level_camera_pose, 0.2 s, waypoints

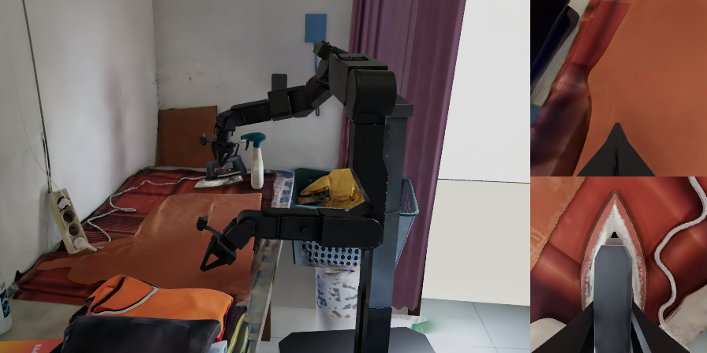R -179 698 2073, -15 98 -12, -55 2 84, 27. L -164 738 1307, -69 71 -14, -10 10 99, 0. Base. Camera 787, 0 34 94, 100 0 0
R455674768485598488445502584027 L459684577431571486490510599000 B500500500

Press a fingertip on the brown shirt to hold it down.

R453672766486598489443501582000 L460684578432572488491508599000
